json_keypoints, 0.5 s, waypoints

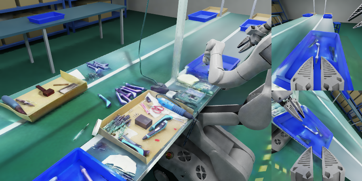R 286 -522 195, 56 -14 -82, 49 -74 46, 40. L 428 -342 92, 19 -74 -65, -97 -24 -1, 31. Camera -33 1182 792, 52 -67 -53, -79 -61 0
{"right": {"points": [218.8, -505.5, 293.3, 271.1, -499.8, 181.3, 300.7, -544.3, 209.1]}, "left": {"points": [405.2, -253.1, 170.0, 402.7, -348.1, 92.3, 452.4, -335.8, 92.7]}}

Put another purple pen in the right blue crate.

{"right": {"points": [218.8, -505.4, 293.2, 270.8, -499.2, 181.0, 301.1, -544.6, 209.4]}, "left": {"points": [392.2, -181.1, 168.9, 389.7, -279.2, 95.0, 440.4, -266.8, 95.2]}}
